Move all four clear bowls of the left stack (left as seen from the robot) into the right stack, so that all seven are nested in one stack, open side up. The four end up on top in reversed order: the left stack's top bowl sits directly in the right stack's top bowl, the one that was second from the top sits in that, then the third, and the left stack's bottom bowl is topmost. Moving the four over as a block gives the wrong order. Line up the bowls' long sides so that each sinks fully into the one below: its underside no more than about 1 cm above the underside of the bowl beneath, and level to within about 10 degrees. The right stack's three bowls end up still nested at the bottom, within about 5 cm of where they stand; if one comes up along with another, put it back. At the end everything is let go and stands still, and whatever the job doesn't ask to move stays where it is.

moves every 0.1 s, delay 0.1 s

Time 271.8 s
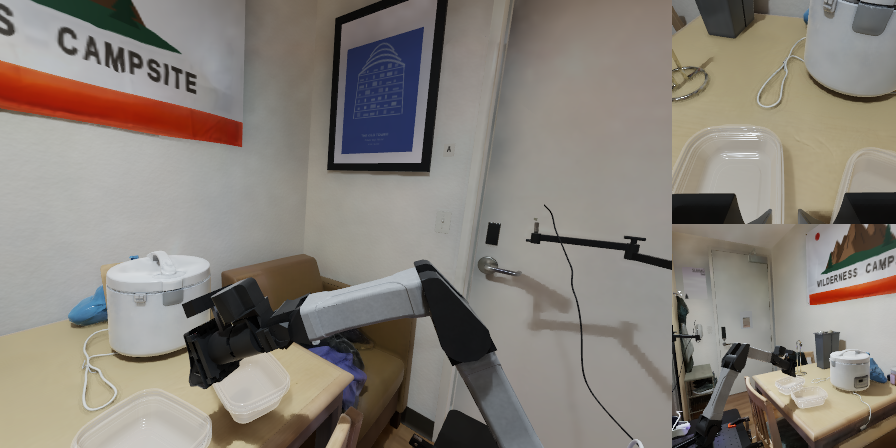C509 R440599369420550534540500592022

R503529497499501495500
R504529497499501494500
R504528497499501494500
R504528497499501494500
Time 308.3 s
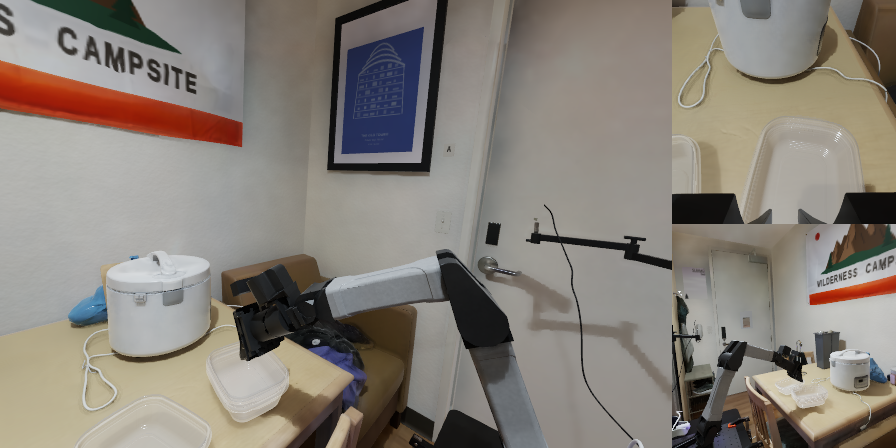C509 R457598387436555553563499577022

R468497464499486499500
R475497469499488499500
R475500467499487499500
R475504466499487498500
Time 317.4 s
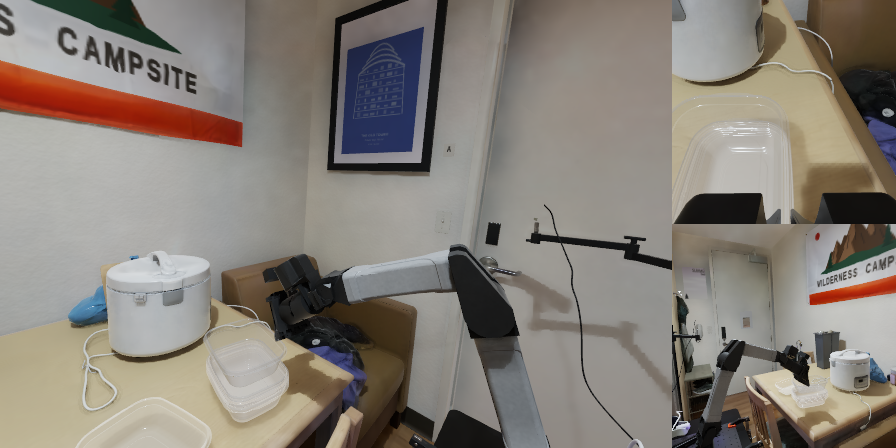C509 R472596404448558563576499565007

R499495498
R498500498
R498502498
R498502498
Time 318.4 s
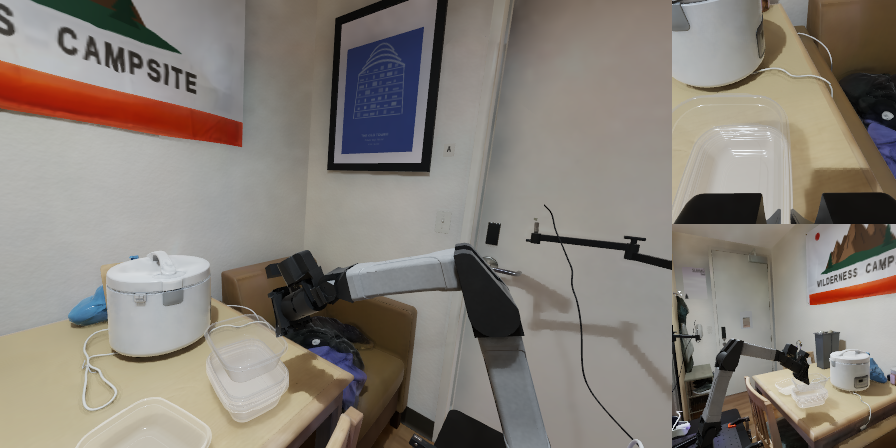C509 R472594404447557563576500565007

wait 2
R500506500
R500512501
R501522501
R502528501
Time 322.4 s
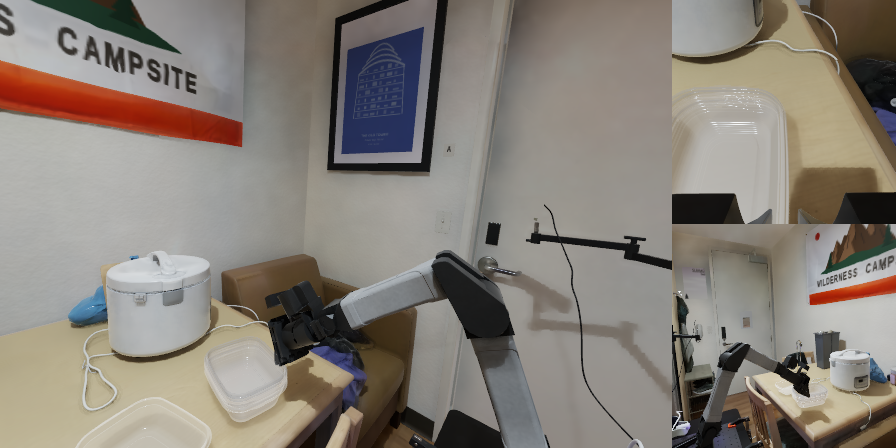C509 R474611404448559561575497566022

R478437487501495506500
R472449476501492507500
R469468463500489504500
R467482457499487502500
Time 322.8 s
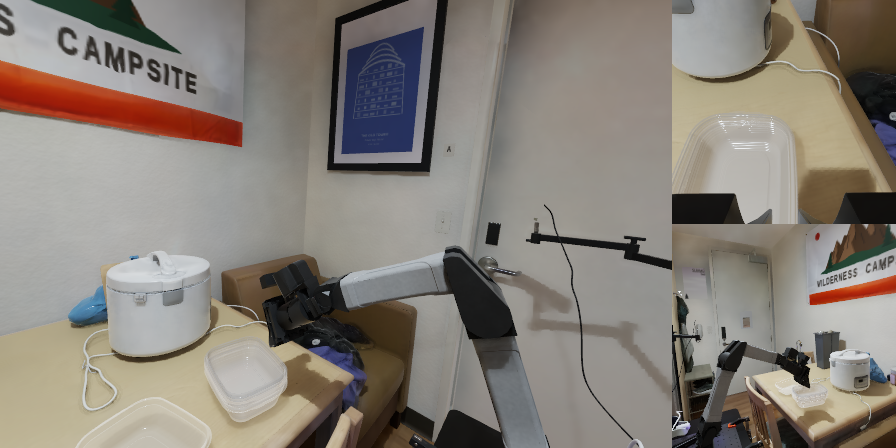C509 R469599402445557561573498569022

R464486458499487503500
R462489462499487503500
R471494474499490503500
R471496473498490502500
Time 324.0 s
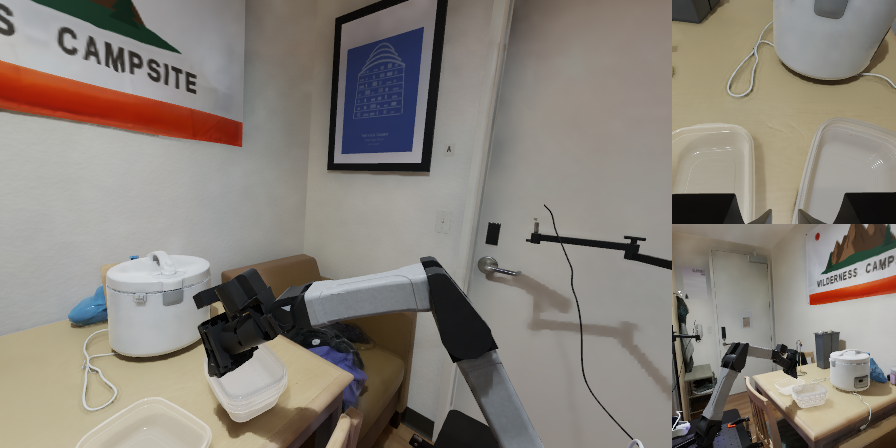C509 R446598373430557542549497587022

R485509483498494502500
R486513488498495503500
R486514489498496504500
R486514488498496504500
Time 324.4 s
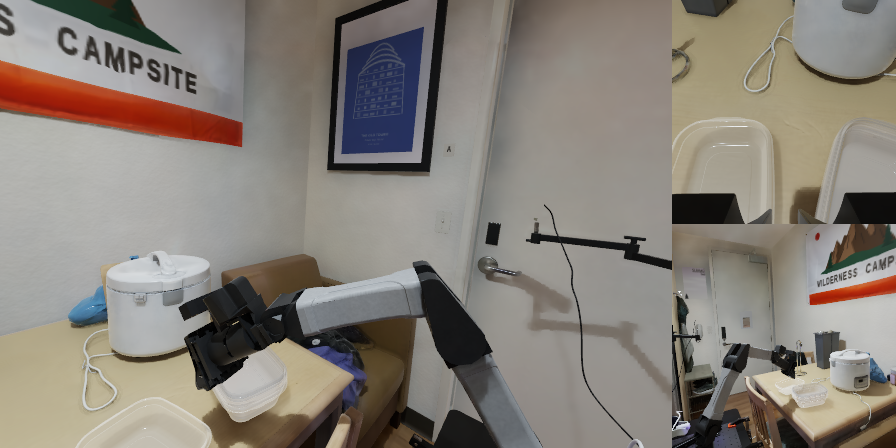C509 R443602369428558538545497589022

R487508489498496504500
R487504490498496504500
R488503491498497504500
R489504492498497504500
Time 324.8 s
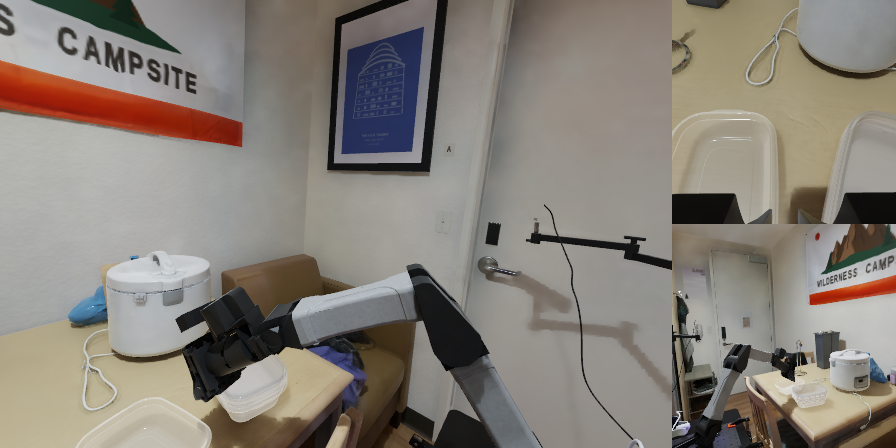C509 R442605368428558537544497590022

R490508492498497504500
R491510492498497503500
R491508492498497503500
R490503492498498504500
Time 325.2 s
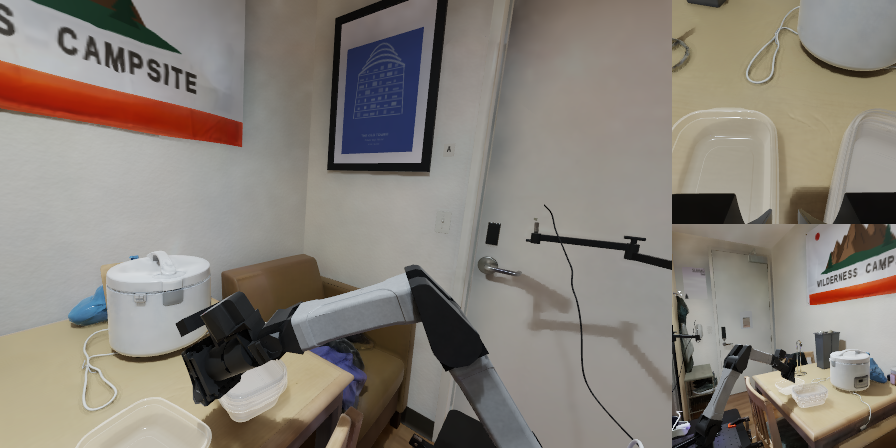C509 R442608368428558537544497590022

R490499492498498504500
R489498492498498504500
R490498492498498504500
R490498492498498504500
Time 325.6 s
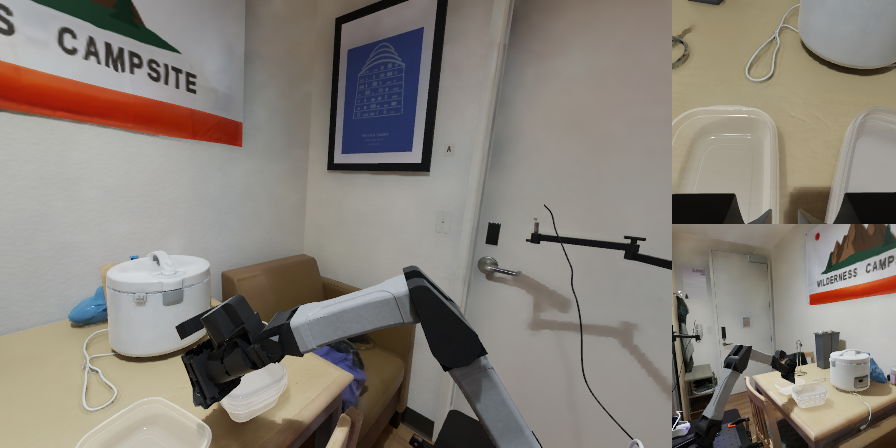C509 R442609368428558537544497590022

R491497493498498504500
R493497495498498503500
R496497498
R498497500
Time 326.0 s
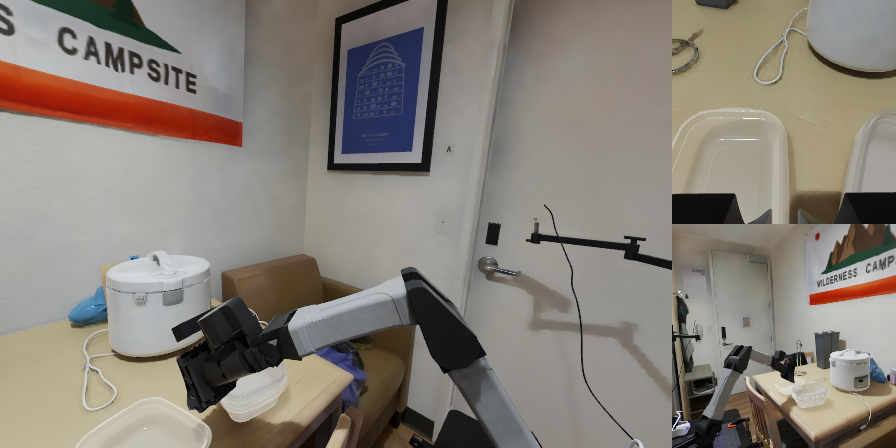C509 R440609366426557535541498591022

R499497501
R499498501
R500498502
R500498502
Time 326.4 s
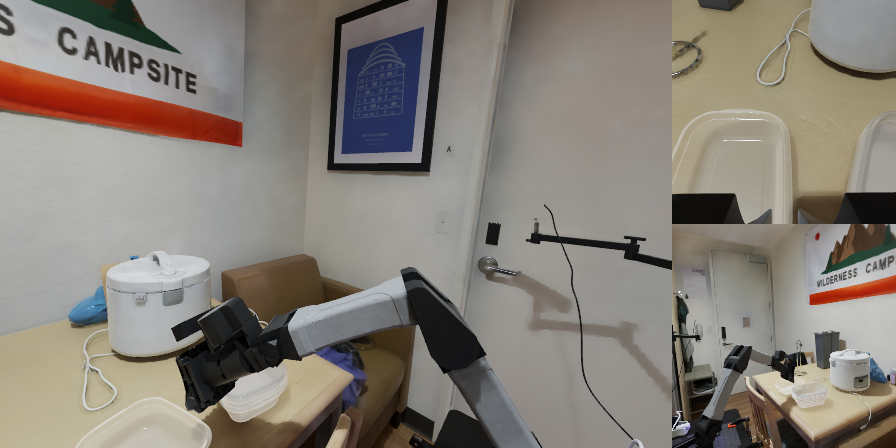C509 R440609366425557534541500591022

R500498502
R499498501
R500498501
R499498501
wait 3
R501502500
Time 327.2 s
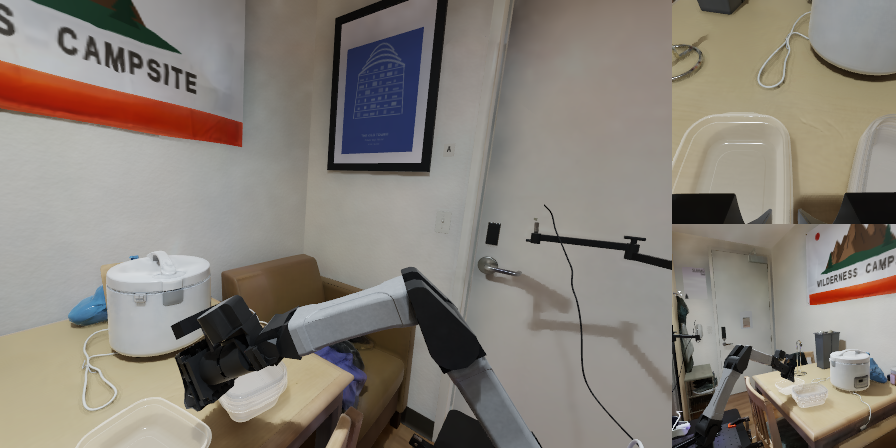C509 R440608366425556534541500591022

R502502500
R502507500
R502512501
R502518501
R502522500
R503524500
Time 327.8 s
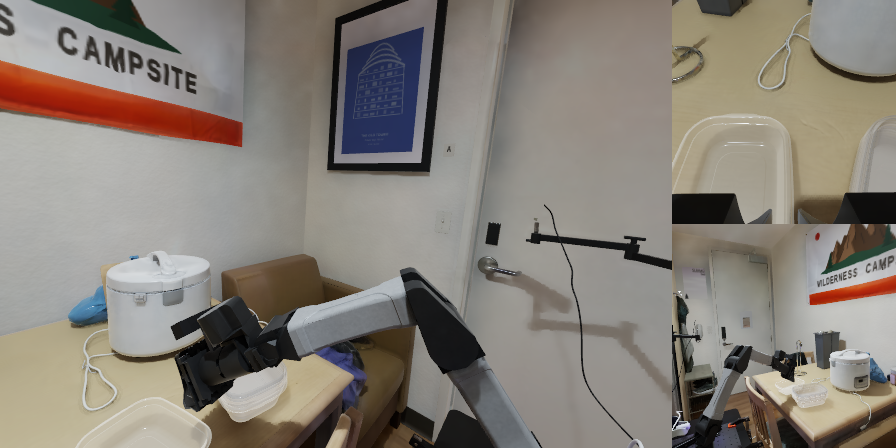C509 R439609366424555534541500591022

R504522500
R503519500
R503516500
R503516500
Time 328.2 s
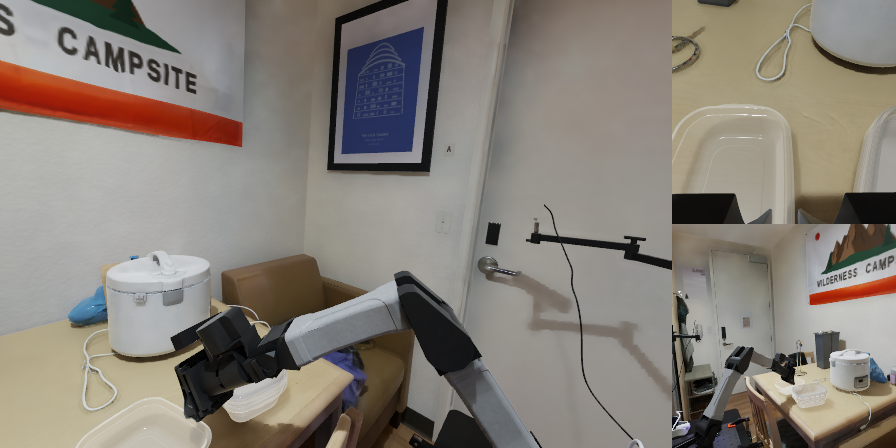C509 R439614366425556534541500591022

R503515500500501499500
R504514500
R504511500
R504509501
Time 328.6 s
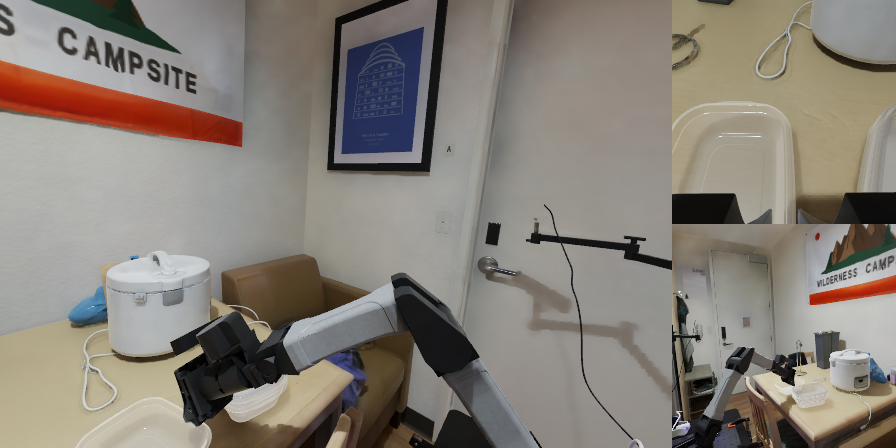C509 R439616366425556534541500591022

R504508501
R504508500
R504508500
R503505501
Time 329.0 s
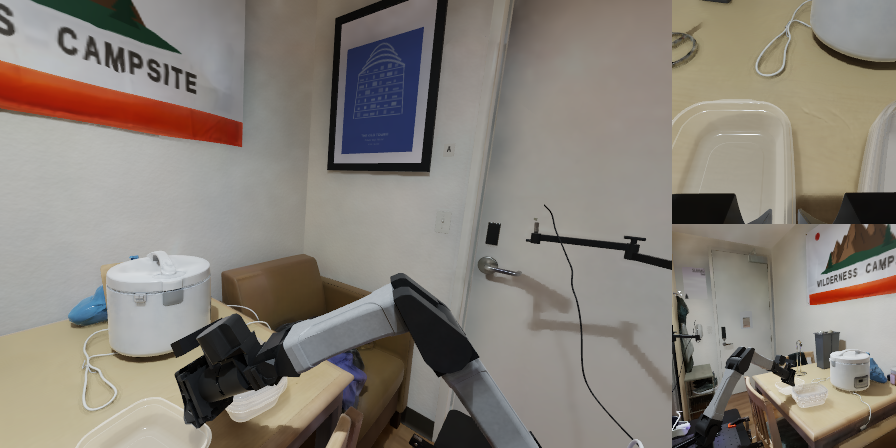C509 R439617366425557534541500591022

R502502502
hold
hold
hold
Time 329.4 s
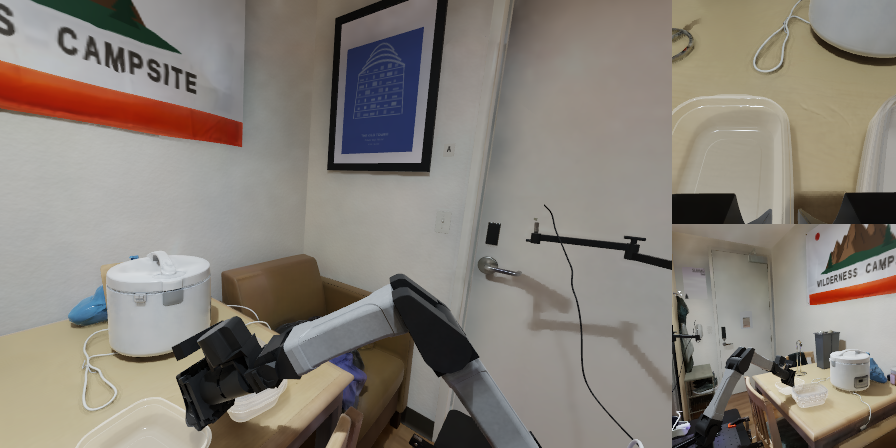C509 R440618366425557535542500591022

hold
R500499500500500500478
R500499500500500500478
R500500500500500500491
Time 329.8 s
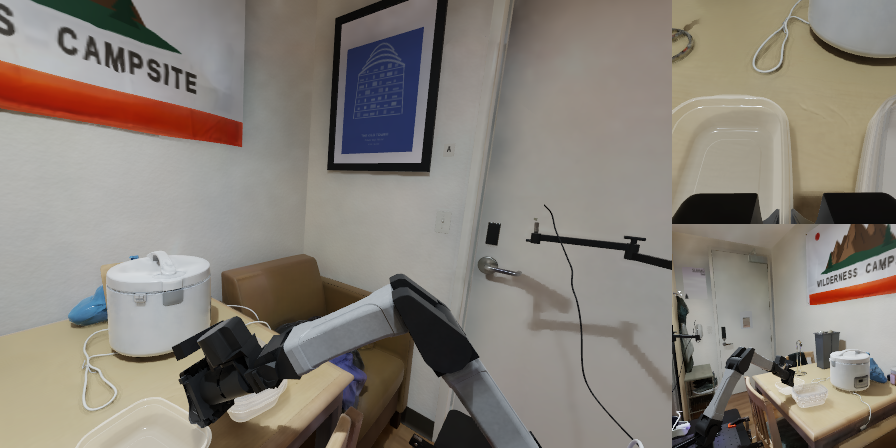C509 R440618366425557535542500591008

R500499500500500500493
R500500500500500500493
R500500500500500500493
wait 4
R500491499
R500483500
R500462500
R500440501
R500419500
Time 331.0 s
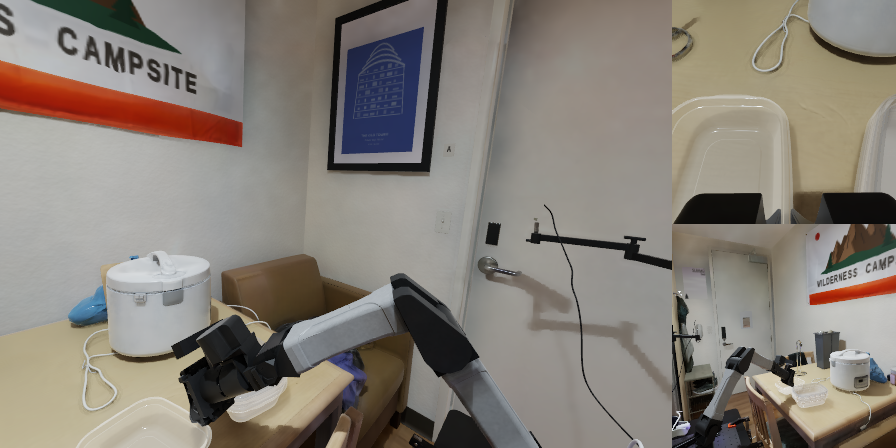C509 R440616366427558535542499591007

R500428500
R504424499
R516431508501502500493
R524431517500505500493
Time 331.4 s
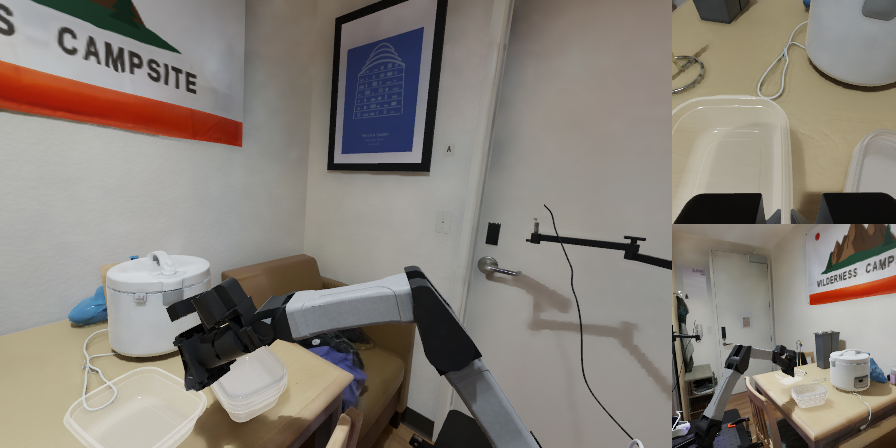C509 R438597367426557535543500591007

R532447527500508500493
R540461537500512500493
R541473542500514501493
R532481530500510501493
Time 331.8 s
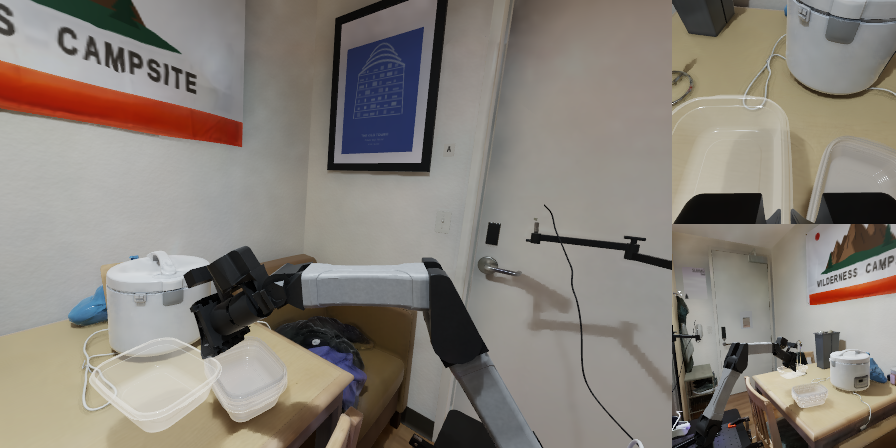C509 R444588374429557540549499587007

R530486526500509501493
R529484526500509502493
R533481531501511503493
R524475527502509505493
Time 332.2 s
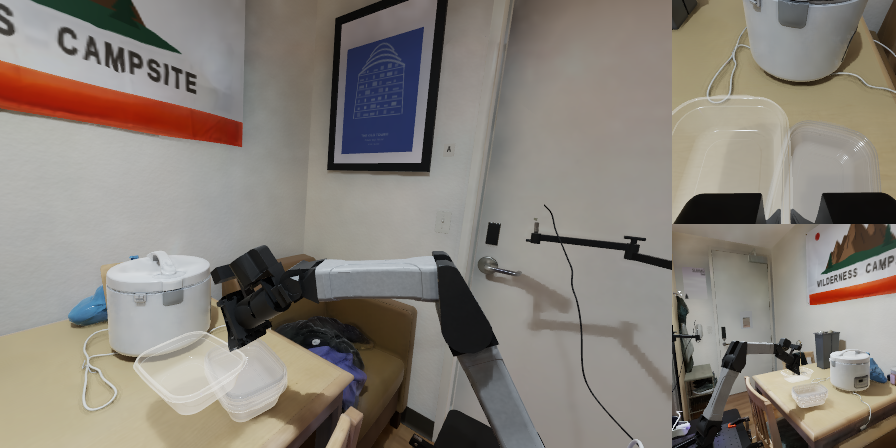C509 R453591383436561547557498582007

R525472531502510506493
R525472531502510507493
R528475532502511506493
R523475527502510506493
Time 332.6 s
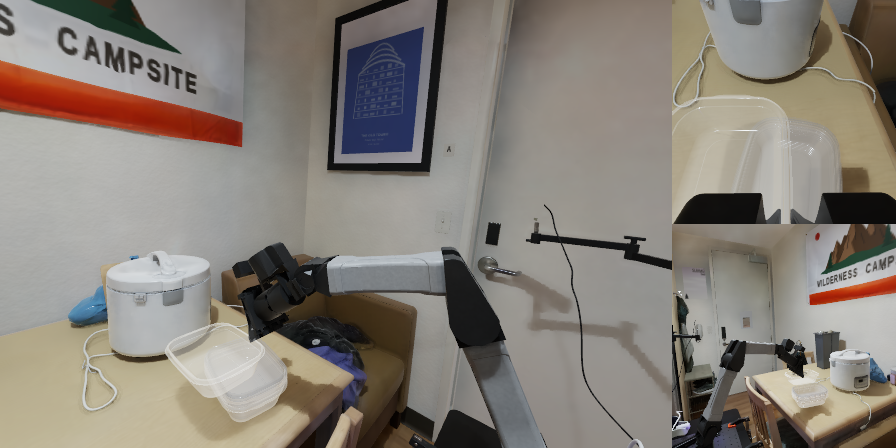C509 R461590393441561553565497576007

R519480524503509506493
R516484519502507507493
R515488516502506506493
R514486517502505506493
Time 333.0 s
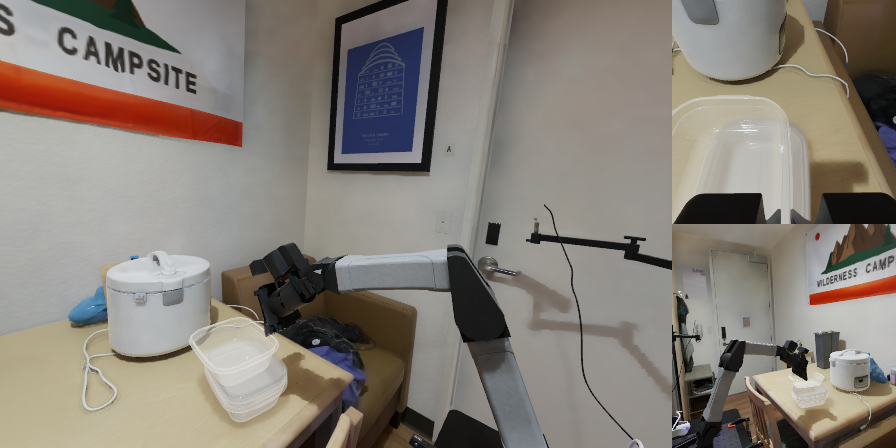C509 R468593400447562558572496569007

R510482516503505507493
R507479511503503507493
R505481507503502506493
R502482504503501506493
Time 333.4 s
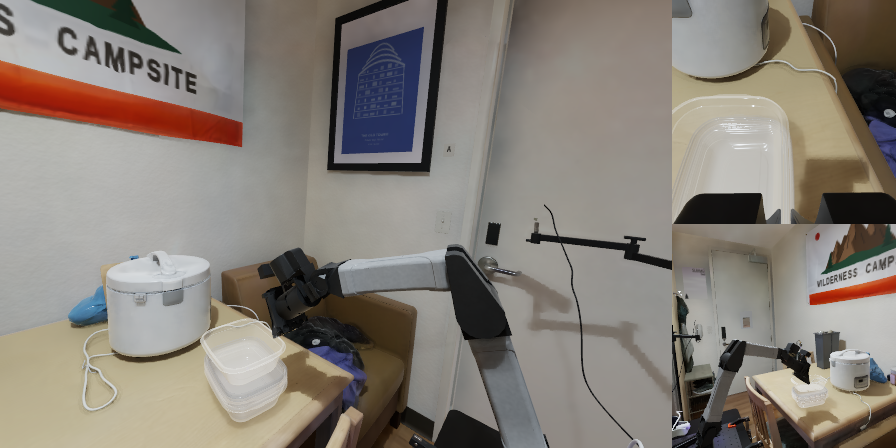C509 R470595404449561560574497567007

R501483503503501506493
R501483503503501507493
R501483503503501507493
R501482503503501506493
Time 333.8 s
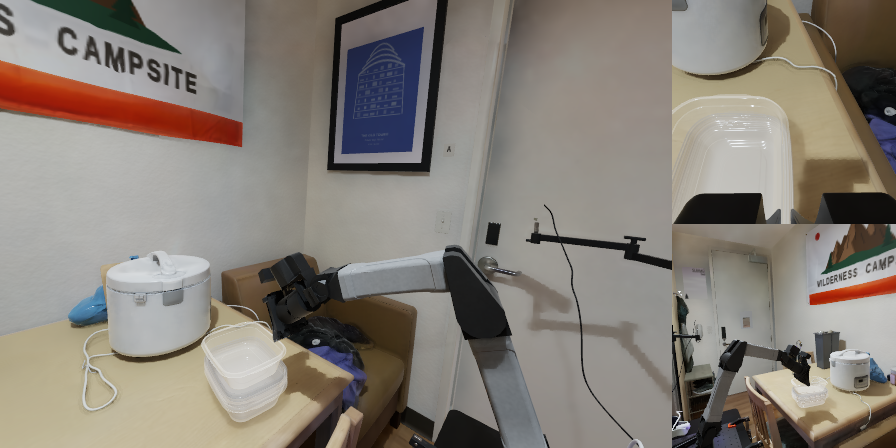C509 R471598404449561560575496566007

R500478504503501507493
R499475504503501507493
R500475503503501506493
R501476503502501506493
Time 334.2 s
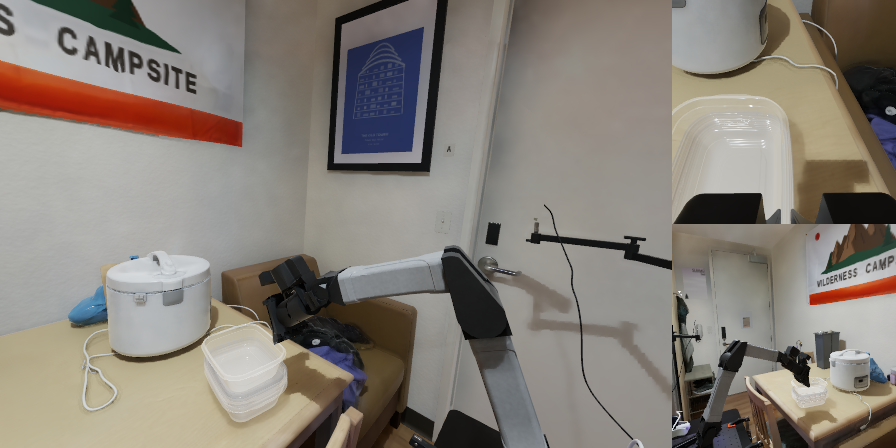C509 R471599404449561561575497566007

R501476503502501506493
R501476503502501506493
R501478503502501505493
R500484502502501504493
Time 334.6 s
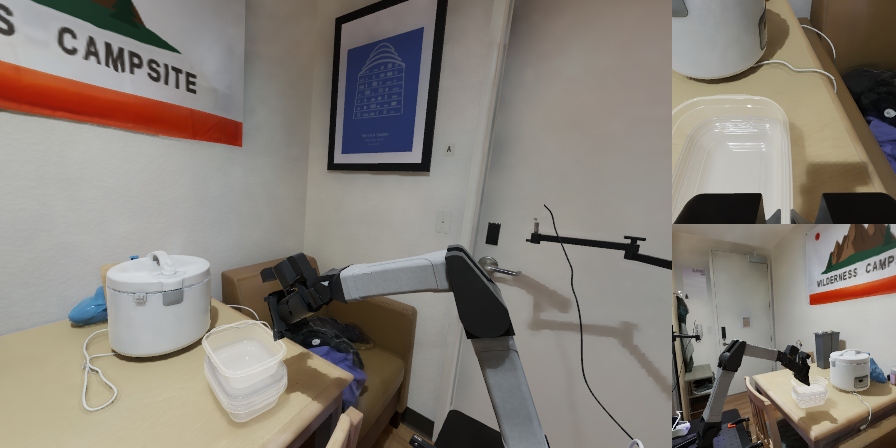C509 R471596404448559562575498566007

R499493501
hold
R500504500
R500504500
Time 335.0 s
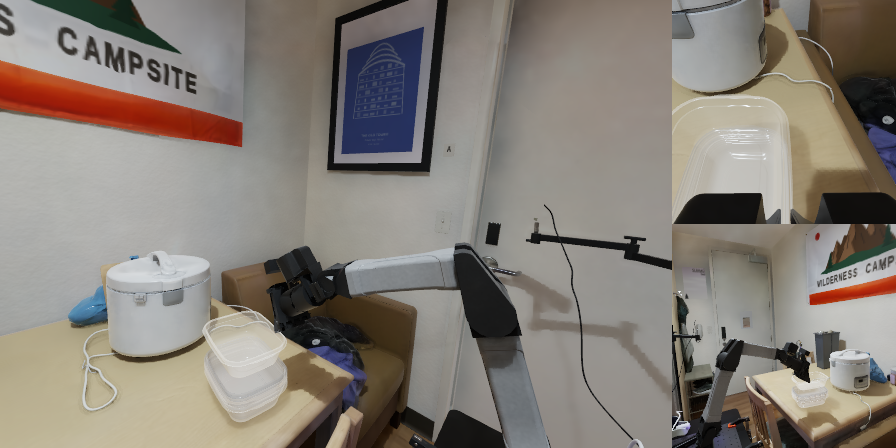C509 R471592405446556563576500565007

R500503500
R500503500
R500503500
R500503500
R499503500
R499503499
R500503499
R500513500
R500523500499499499493
R501531500
R501534500
R499530501
R497524502500498501493
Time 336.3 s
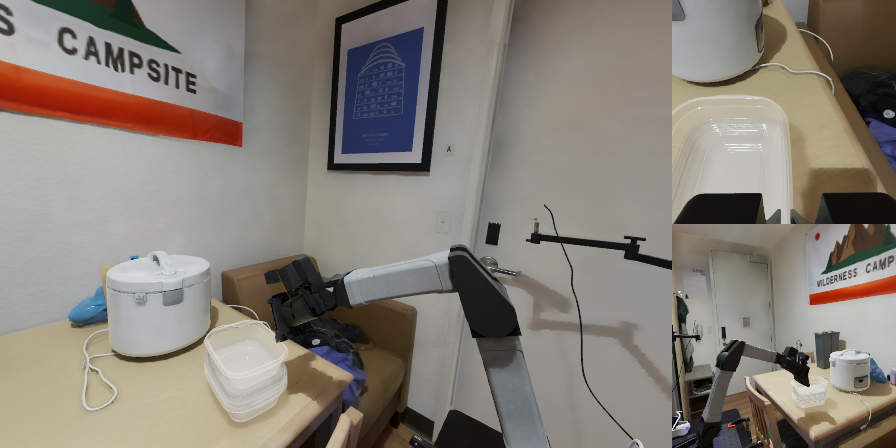C509 R472599404447557563576499565007

R497519503
R497516502
R497515502
R497517500
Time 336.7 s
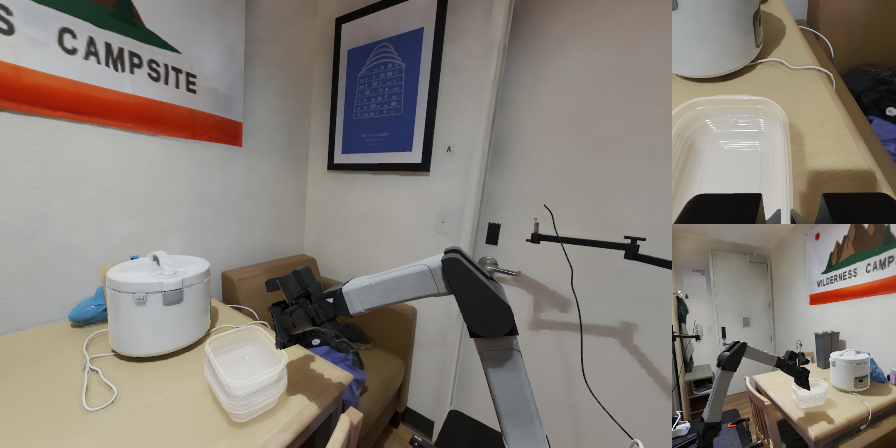C509 R472603405446556563576500565007

R498519500
R499520499
R499517499
R499514499
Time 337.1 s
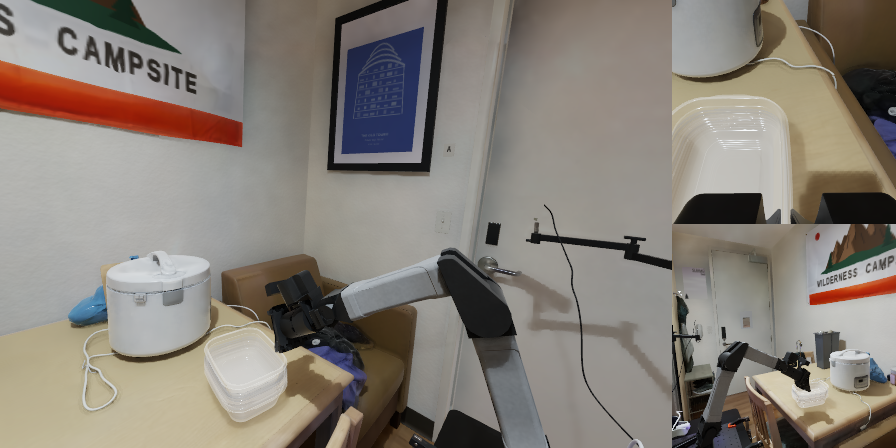C509 R472605405446555563576500565007

R499512499
R499511499
R499511499
R500510499
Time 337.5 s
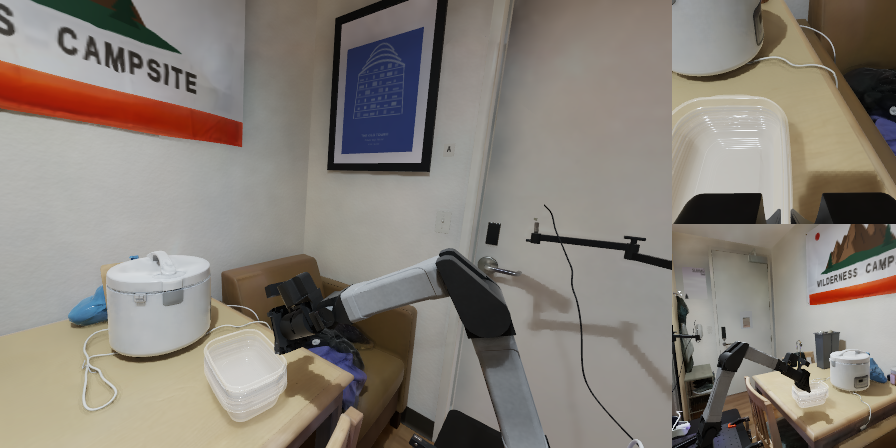C509 R471606405446555563576500565007

R501507500
R501504500
hold
hold
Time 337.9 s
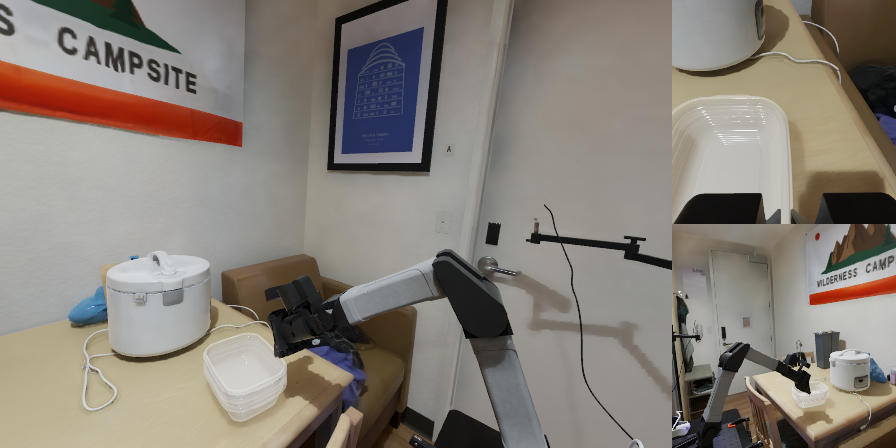C509 R471608405445556562575500566007

hold
R500500499500500499516
R501499499500500499516
R501491499500500499515
R501482499
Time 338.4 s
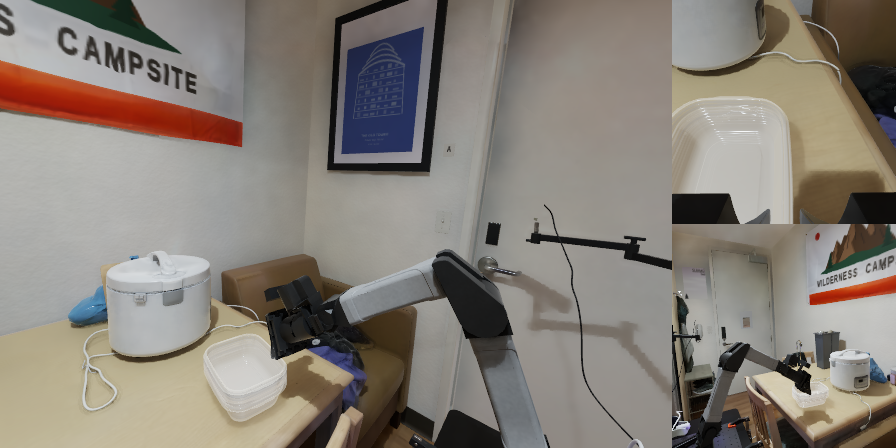C509 R471608405445556562575500566023

R503461496499500499506
R504438494499500499507
R511436486499500500537
R518445479498500500532
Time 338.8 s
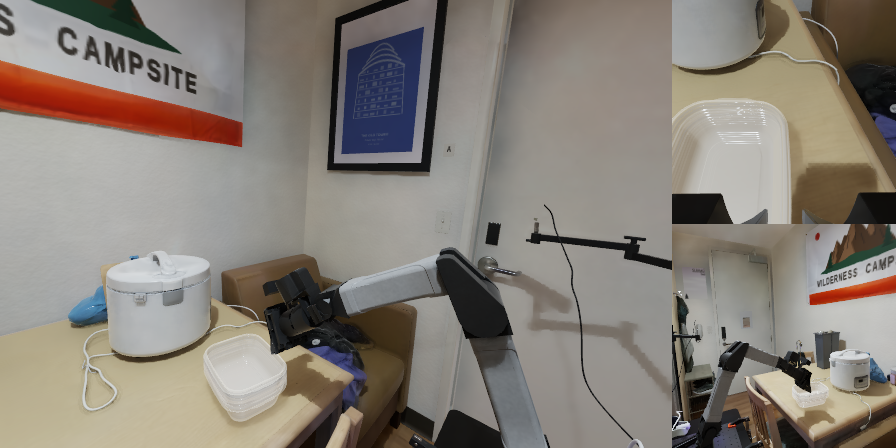C509 R471602405447559561575499566035

R525461474497500498520
R522475474496501497500
R518483475496501497500
R516486479496501498500
